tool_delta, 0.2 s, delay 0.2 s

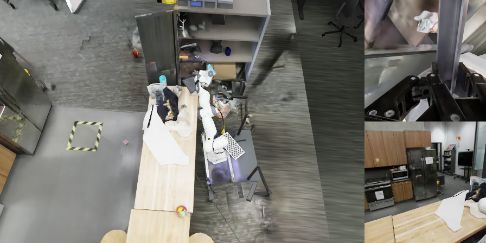R 223 2520 1906, -17 81 56, 55 55 -63, 30. Camera 2787, -1 89 46, 100 1 0

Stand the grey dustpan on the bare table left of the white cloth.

R405515385501492489471
